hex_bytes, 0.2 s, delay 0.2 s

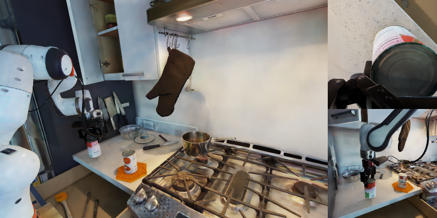R -501 436 958, 0 100 0, -100 0 -8, 75. Camera 563, -2 25 97, 100 8 0

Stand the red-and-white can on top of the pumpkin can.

8097FF8078008008009A8
